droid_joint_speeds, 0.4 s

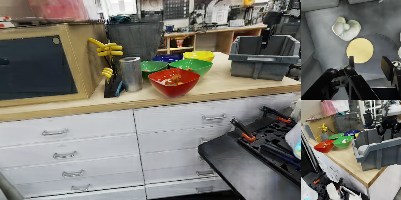R joints -27 10 -15 -115 7 123 -70, 439 -370 129, 0 7 -100, -40 91 6, 48. Camera -96 574 309, 82 -33 -48, -41 -91 -8

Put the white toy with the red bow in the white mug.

[0.00, -0.12, 0.12, -0.20, 0.27, 0.05, -0.21, 0.45]
